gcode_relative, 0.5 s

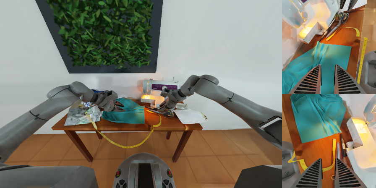R 399 -138 154, 43 34 -84, 87 -39 29, 34. L 377 173 169, 46 -51 -72, -88 -32 -34, 35. Base. Camera -119 27 593, 86 0 -50, 0 -100 0

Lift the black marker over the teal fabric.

T1 G91 G1 X0.0 Y0.0 Z0.0 A0.0 B0.0 C0.0 S36.4
T2 G91 G1 X0.0 Y0.0 Z0.0 A0.0 B0.0 C0.0 S36.4
M100 (base) 19.5 3.0 0.0
